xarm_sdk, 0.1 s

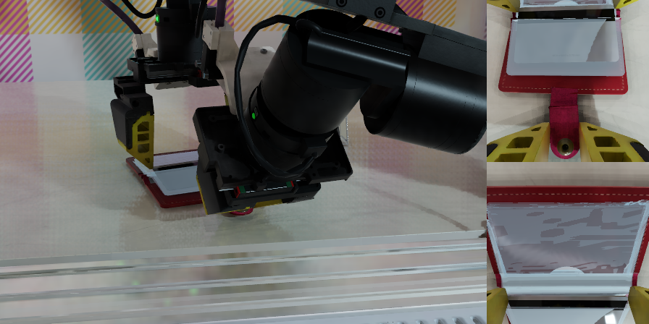R 221 26 24, -2 -2 -100, 27 -96 2, 84. L 111 -3 15, 68 19 -71, 25 -97 -1, 20. Camera -373 65 197, 94 -14 -30, -14 -99 0
right.set_servo_cartesian([220.8, 25.7, 24.2, 179.0, 1.5, 15.4])
right.set_gripper_position(770)
left.set_servo_cartesian([110.8, -2.8, 15.5, -179.1, -45.0, 13.9])
left.set_gripper_position(179)

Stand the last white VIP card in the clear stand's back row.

right.set_servo_cartesian([230.9, 29.5, 31.2, 179.7, 0.5, 15.1])
right.set_gripper_position(727)
left.set_servo_cartesian([112.6, -2.1, 11.6, -179.2, -44.4, 14.3])
left.set_gripper_position(0)
